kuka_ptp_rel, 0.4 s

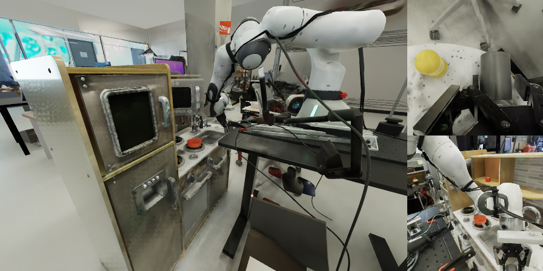R joints 40 83 -45 -100 46 138 -80, 500 -160 24, -29 -41 -87, -83 55 2, 57. Camera 41 832 428, 53 -76 -38, -82 -57 0

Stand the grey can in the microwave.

PTP_REL {A1 -0.50, A2 -0.51, A3 0.55, A4 -0.11, A5 -0.98, A6 0.53, A7 0.45}
GRIP(3.3)
